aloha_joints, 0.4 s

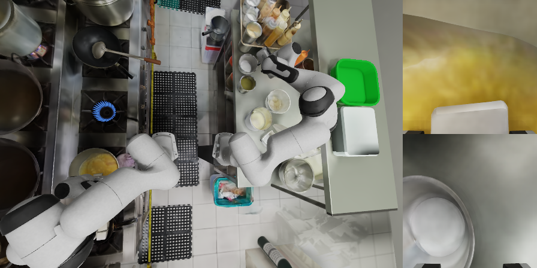R joints -61 -54 -140 -99 -34 145 87, 619 -473 137, 17 14 -98, -75 -62 -21, 41. L joints -50 45 -11 -132 65 172 -78, -130 623 13, 0 0 -100, 1 100 0, 58. Camera 54 105 1045, 9 -15 -98, -1 -99 15
[-0.875, 0.788, -0.190, -2.300, 1.139, 2.993, -1.360, 0.74, -1.069, -0.948, -2.450, -1.729, -0.601, 2.524, 1.524, 0.52]

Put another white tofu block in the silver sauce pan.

[-0.834, 0.751, -0.230, -2.327, 1.098, 2.964, -1.311, 0.76, -1.069, -0.948, -2.450, -1.729, -0.601, 2.524, 1.524, 0.51]
